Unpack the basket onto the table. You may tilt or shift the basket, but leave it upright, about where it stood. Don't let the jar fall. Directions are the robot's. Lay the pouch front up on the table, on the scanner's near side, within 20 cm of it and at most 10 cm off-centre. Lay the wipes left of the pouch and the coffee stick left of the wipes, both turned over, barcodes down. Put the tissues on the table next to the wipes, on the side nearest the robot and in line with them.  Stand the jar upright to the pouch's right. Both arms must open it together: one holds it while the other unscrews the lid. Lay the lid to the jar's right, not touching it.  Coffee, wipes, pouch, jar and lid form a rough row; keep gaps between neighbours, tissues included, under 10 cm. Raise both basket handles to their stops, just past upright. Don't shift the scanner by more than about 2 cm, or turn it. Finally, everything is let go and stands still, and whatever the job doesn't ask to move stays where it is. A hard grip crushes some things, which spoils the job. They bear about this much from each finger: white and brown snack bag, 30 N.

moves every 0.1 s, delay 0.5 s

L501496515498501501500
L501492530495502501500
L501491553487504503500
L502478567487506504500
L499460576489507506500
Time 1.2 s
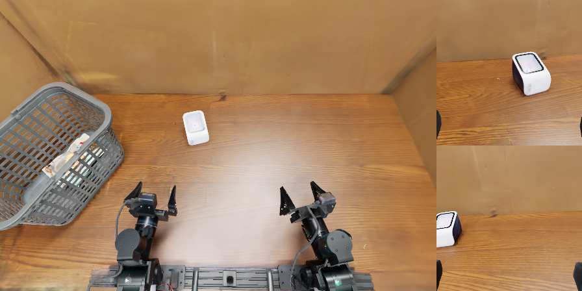C562 R560665303478504598596517521101 L453666304512507599599504488102

L497454576489508506500
L487444568487509507500
L479434560486510508500
L464428533488510509500
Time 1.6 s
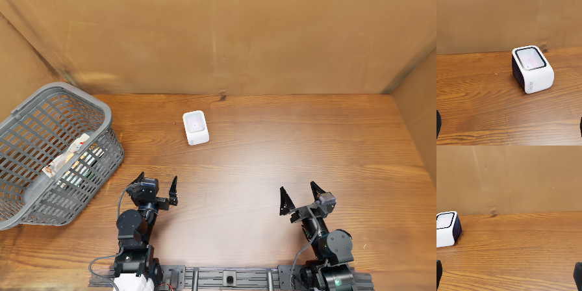C562 R560665303478504598596517521101 L454667316513518597599504486102

L455426511490511509500
L448434486493510509500
L447442475496510510500
L446455465498510510500
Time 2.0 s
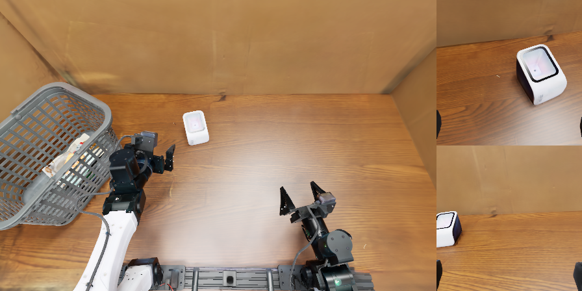C562 R560665303478504598596517521101 L450658339517543589598504480102

L444461463499510511500
L442469462500510512500
L439474464502510513500
L435481467502510514500
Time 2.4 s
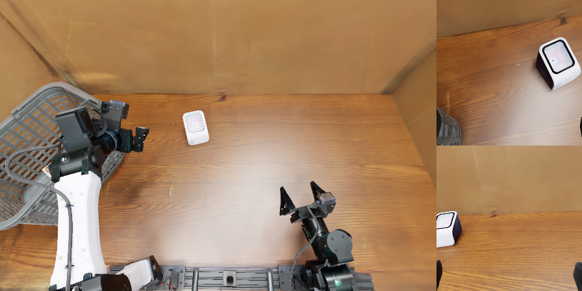C562 R560665303478504598596517521101 L433639339516563576597504476102

L431486469502510515500
L427494477503510517500
L423499483503509518500
L428506495502508517500
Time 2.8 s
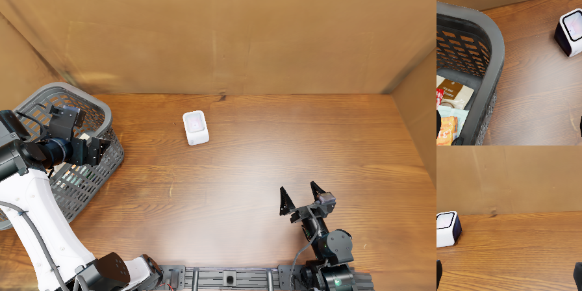C562 R560665303478504598596517521101 L411629323512571569596508475102

L433510503502507516500
L449510508501506513500
L458508509501504511500
L475502507501503508500
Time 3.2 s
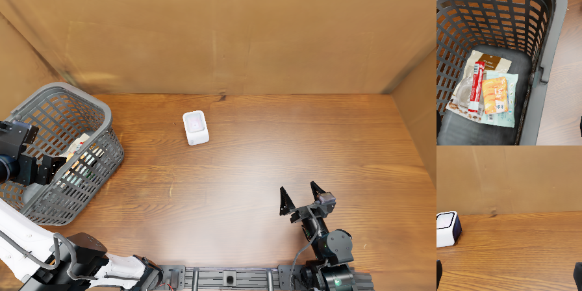C562 R560665303478504598596517521101 L386627312505574567594518473102

L485499504502502506500
L492497501502501504500
L494497501
L496498500
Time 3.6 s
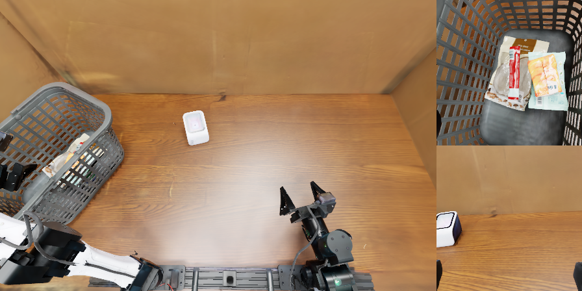C562 R560665303478504598596517521101 L366632312498574567590530468102

L496498500
L497498500
L498498501
L499498501
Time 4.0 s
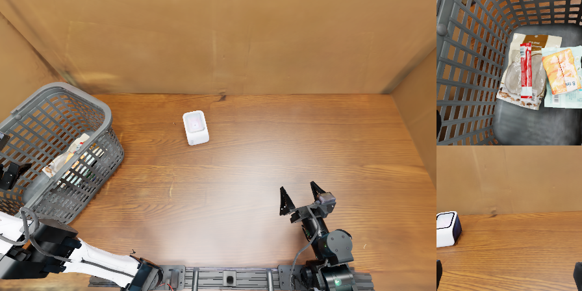C562 R560665303478504598596517521101 L362633313496574567588535467102

L499499501
hold
hold
hold
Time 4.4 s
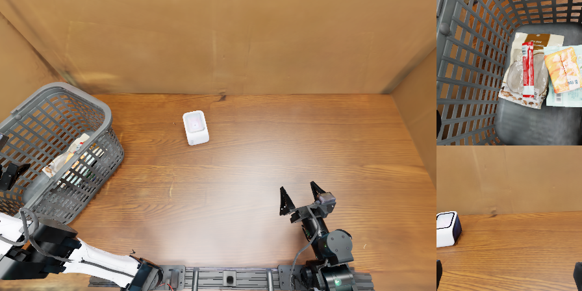C562 R560665303478504598596517521101 L361632313495574567587536467102

hold
L506513507496499495483
L513525512492497490483
L523546520485495482491
L531564527479493476500
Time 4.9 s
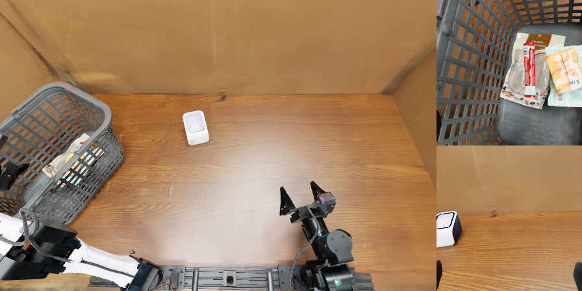C562 R560665303478504598596517521101 L361632313495573568587537467102

L532570527476491474500
L531569521475489475500
L525555513478489480500
L522543508482490484500
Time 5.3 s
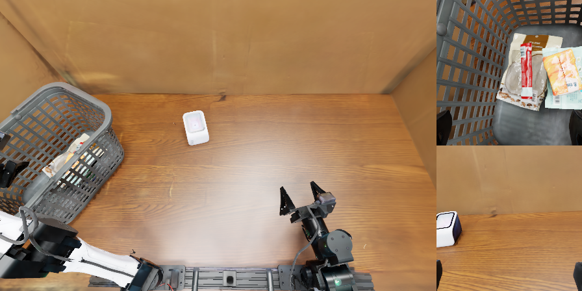C562 R560665303478504598596517521101 L363635315498575566588532466086

L514526502487493490500
L510516498491495494500
L507509496493497497500
L506506496495498498500
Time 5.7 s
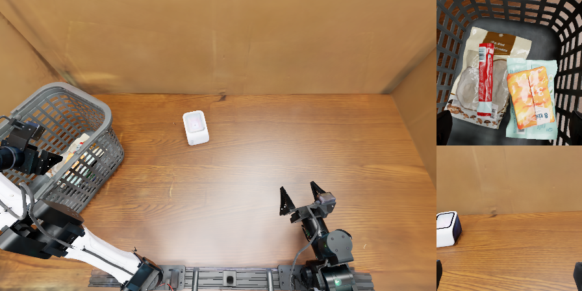C562 R560665303478504598596517521101 L372654326515585550594504466086

L506506496495498498500
L507506496495499498500
L506505497496499499500
L505502498
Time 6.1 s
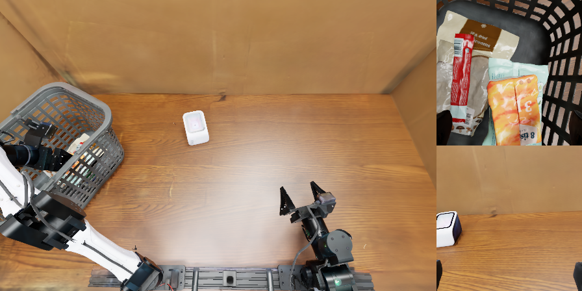C562 R560665303478504598596517521101 L375661328521588543595492471086

L502499499
L500496499
L500496500
L500496500
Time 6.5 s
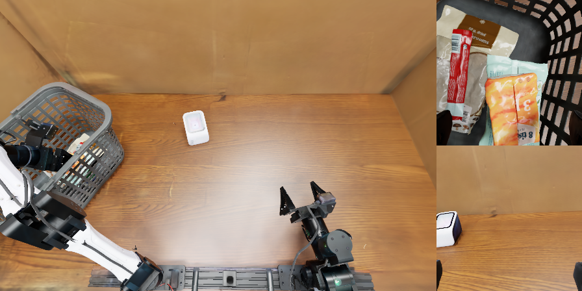C562 R560665303478504598596517521101 L376662327521589541596490473086

L500496500
L501496500
L501496500
L500496500
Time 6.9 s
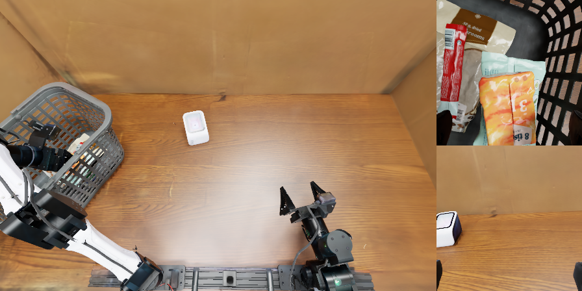C562 R560665303478504598596517521101 L376664327522589539596488474086

L500496500
L500496500
L501499500500500501500
L502502500499499501500
L504509499497499501500
L503516500497498501500
L501521500497498500500
L500523499
L499523499
L500522499
L500517499
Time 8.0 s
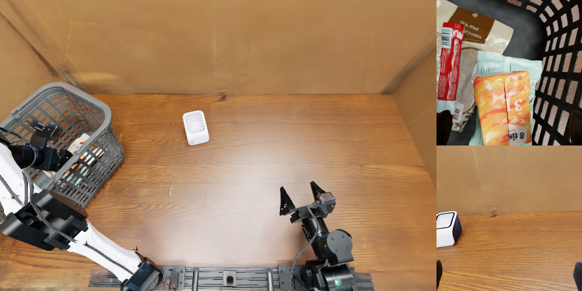C562 R560665303478504598596517521101 L378664327521590538596489474086

L501514498
L501509498
L501506498
L501505498
